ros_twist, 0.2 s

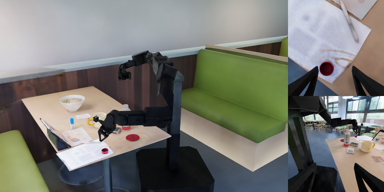R 374 -318 228, -16 99 -2, 99 16 0, 70. L 557 492 90, 37 -18 -91, -44 -90 0, 62. Base. Camera 477 1932 879, -11 -93 -34, -99 12 0

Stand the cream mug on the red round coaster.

right_twist: {linear: {x: 0.000, y: 0.000, z: 0.000}, angular: {x: 0.00, y: 0.00, z: 0.00}}
right_gripper: {position: 0.072}
left_twist: {linear: {x: 0.030, y: -0.166, z: -0.012}, angular: {x: -0.06, y: 0.05, z: -0.03}}
left_gripper: {position: 0.064}
cmd_vel: {linear: {x: 0.000, y: 0.000}, angular: {z: 0.00}}
